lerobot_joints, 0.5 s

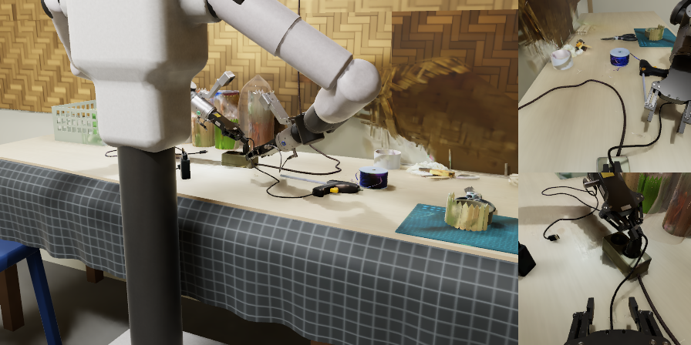R joints 15 56 -53 -97 37 0 23, 394 -80 64, 41 78 -47, 89 -46 0, 46. L joints -53 30 73 -57 -36 -3 -55, 498 14 84, 6 -84 -54, -100 -5 -2, 7. Camera -920 -738 408, 87 43 -26, 44 -90 0
{"right_j1.pos": 14.6, "right_j2.pos": 56.1, "right_j3.pos": -52.7, "right_j4.pos": -96.7, "right_j5.pos": 37.4, "right_j6.pos": 0.2, "right_j7.pos": 22.6, "right_grip.pos": 65, "left_j1.pos": -52.5, "left_j2.pos": 29.7, "left_j3.pos": 73.4, "left_j4.pos": -56.6, "left_j5.pos": -36.3, "left_j6.pos": -3.4, "left_j7.pos": -55.2, "left_grip.pos": 9}

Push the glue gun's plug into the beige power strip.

{"right_j1.pos": 14.6, "right_j2.pos": 56.1, "right_j3.pos": -52.7, "right_j4.pos": -96.7, "right_j5.pos": 37.4, "right_j6.pos": 0.2, "right_j7.pos": 22.6, "right_grip.pos": 67, "left_j1.pos": -52.1, "left_j2.pos": 29.1, "left_j3.pos": 73.7, "left_j4.pos": -55.4, "left_j5.pos": -35.9, "left_j6.pos": -4.3, "left_j7.pos": -55.1, "left_grip.pos": 0}
